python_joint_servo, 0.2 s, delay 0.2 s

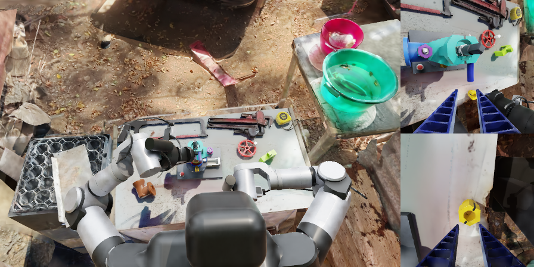R joints -67 -56 74 -129 -67 80 86, 238 -113 76, 0 0 -100, -100 -6 0, 32. L joints -57 49 -23 -122 75 91 17, 374 42 269, 28 -47 -83, -2 -87 49, 31. Camera 18 17 1204, 44 -1 -90, -6 -100 -2
right.servo_j([-1.175, -0.977, 1.288, -2.255, -1.166, 1.388, 1.508])
right.gripper.move(0.032)
left.servo_j([-0.992, 0.850, -0.410, -2.127, 1.315, 1.588, 0.304])
left.gripper.move(0.031)

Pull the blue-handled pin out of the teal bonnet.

right.servo_j([-1.172, -0.978, 1.288, -2.257, -1.168, 1.388, 1.508])
right.gripper.move(0.031)
left.servo_j([-1.031, 0.850, -0.463, -2.063, 1.343, 1.545, 0.318])
left.gripper.move(0.030)
